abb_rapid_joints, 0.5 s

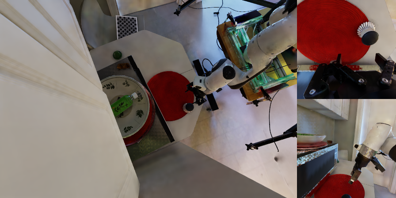R joints 19 21 -10 -145 -19 190 20, 530 120 160, 37 7 -93, -15 99 1, 84. Camera 842 193 1249, -5 -14 -99, -94 35 0
MoveAbsJ [19.0,21.1,-9.6,-145.0,-19.0,189.6,20.1], vmax, fine, tool0;
g_MoveTo 84.1;

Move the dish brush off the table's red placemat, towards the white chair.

MoveAbsJ [27.7,26.1,-11.4,-144.3,-16.3,191.2,19.9], vmax, fine, tool0;
g_MoveTo 87.8;
